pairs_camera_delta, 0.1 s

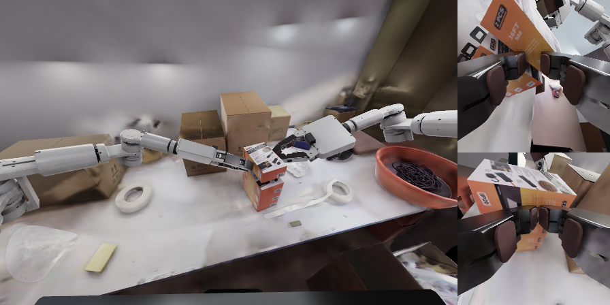R 197 23 669, -89 40 23, -17 -75 63, 22. L 83 59 620, 95 26 19, 23 -16 -96, 37. Base. Camera 638, -2 -79 -62

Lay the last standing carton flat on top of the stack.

R: position x=+0 y=+5 z=+0 rotation rx=+0.0 ry=-0.2 rz=-0.1 grip=+2 | L: position x=+1 y=+4 z=+0 rotation rx=-0.3 ry=-0.3 rz=-0.2 grip=-1 | base forward=+0 left=+0 turn_left=+0.0
